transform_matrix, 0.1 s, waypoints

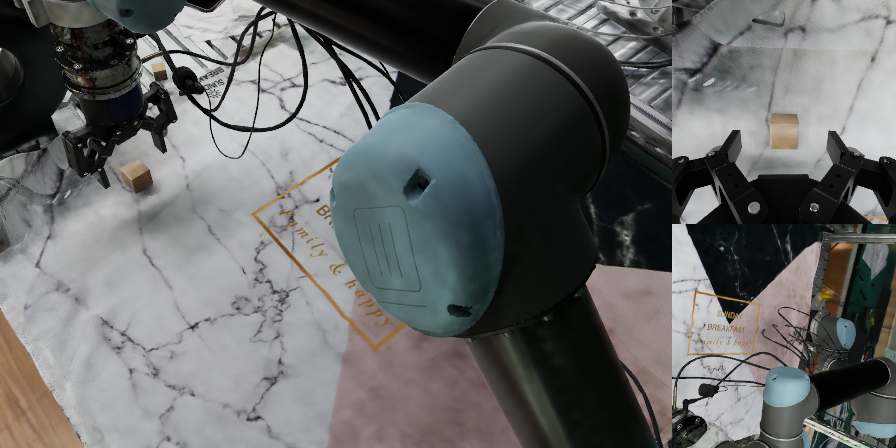R 759 200 35, 0 0 -100, 10 -100 0, 88. Camera 140 395 728, 43 -41 -81, -65 -76 4
matrix: 0.995 0.098 -0.005 0.759 0.098 -0.995 -0.001 0.200 -0.005 0.000 -1.000 0.035; gripper: 0.088

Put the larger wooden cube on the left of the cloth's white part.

matrix: 0.996 0.088 -0.002 0.760 0.088 -0.996 -0.003 0.200 -0.002 0.003 -1.000 0.049
